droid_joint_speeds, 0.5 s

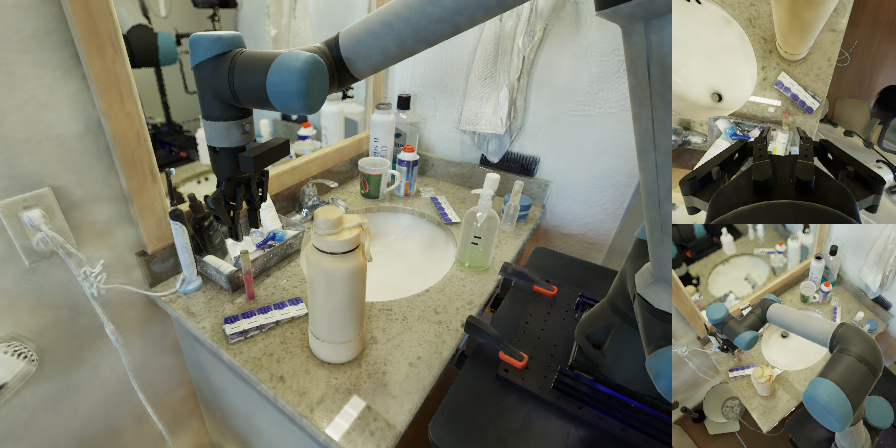R joints -170 -66 92 -116 -90 181, 590 246 165, 0 0 -100, -17 99 0, 40. Camera 121 582 499, 53 -67 -51, -79 -62 0

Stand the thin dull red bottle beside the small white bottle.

[0.01, 0.04, 0.02, -0.06, 0.00, 0.01, 0.52]
